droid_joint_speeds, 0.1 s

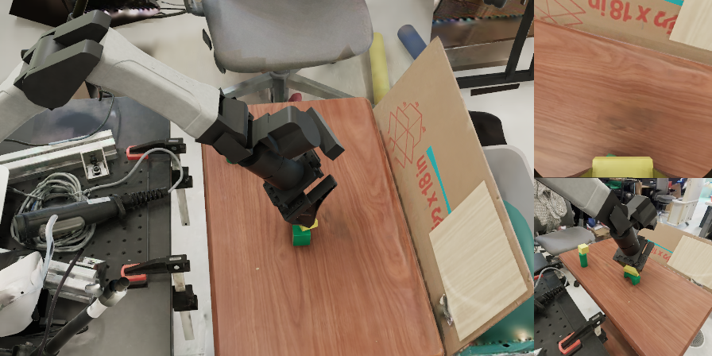R joints -5 138 101 -16 -14 -19, 559 -20 51, 60 19 -78, 32 -95 2, 57. Camera 452 -809 1009, 4 67 -74, 100 -6 0

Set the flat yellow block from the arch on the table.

[0.10, -0.22, -0.01, 0.03, 0.10, 0.16, 0.78]
